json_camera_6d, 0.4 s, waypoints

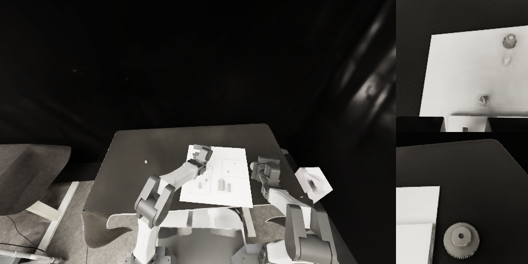R 344 228 892, 14 -27 95, 99 9 -12, 56. L -5 206 939, -5 -3 100, 98 17 5, 7. Camera 865, -2 -70 -72
{"right": {"position": [0.344, 0.228, 0.892], "rotation": [0.058, -0.958, -0.282, 0.989, 0.094, -0.116], "gripper": 0.056}, "left": {"position": [-0.005, 0.206, 0.939], "rotation": [0.170, -0.985, -0.022, 0.984, 0.169, 0.050], "gripper": 0.007}}

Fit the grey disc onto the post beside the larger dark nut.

{"right": {"position": [0.346, 0.218, 0.907], "rotation": [0.062, -0.957, -0.283, 0.988, 0.100, -0.122], "gripper": 0.056}, "left": {"position": [-0.005, 0.212, 0.944], "rotation": [0.177, -0.984, -0.014, 0.983, 0.176, 0.043], "gripper": 0.000}}
